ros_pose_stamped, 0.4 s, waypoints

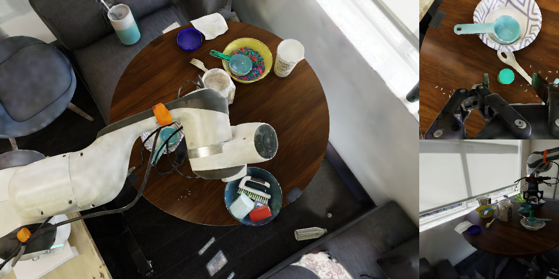R 604 -97 111, -26 42 -87, 87 50 -1, 66. Camera 504 -317 968, 16 25 -96, 84 -54 0
pose: {position: {x: 0.6043, y: -0.0975, z: 0.1106}, orientation: {x: -0.484, y: -0.837, z: -0.121, w: 0.223}}
gripper: {position: 0.0656}

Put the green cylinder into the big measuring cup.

pose: {position: {x: 0.6016, y: -0.0871, z: 0.0391}, orientation: {x: -0.483, y: -0.837, z: -0.126, w: 0.226}}
gripper: {position: 0.0652}
